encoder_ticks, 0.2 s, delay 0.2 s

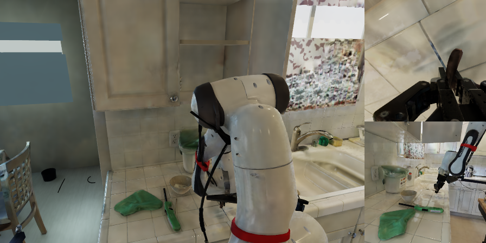R joints 18 17 -27 -148 7 180 12, 498 -125 48, 25 -17 -95, 46 89 -3, 13. Camera -268 257 730, 92 -22 -31, -24 -97 0
2247,2243,1742,366,2130,4091,2188,13

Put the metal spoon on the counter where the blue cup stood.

2146,2276,1846,371,2147,4134,2180,0
